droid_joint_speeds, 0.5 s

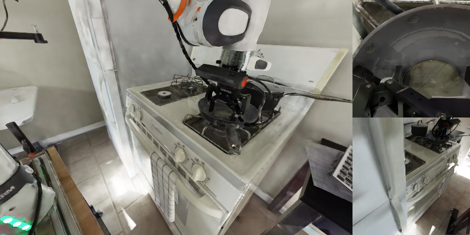R joints -13 18 -15 -109 6 127 -20, 555 -281 46, 0 0 -100, 19 98 0, 88. Camera 139 -407 284, 66 53 -53, 65 -76 4

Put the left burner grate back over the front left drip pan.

[0.00, -0.06, 0.00, 0.05, -0.02, -0.11, 0.01, 0.00]
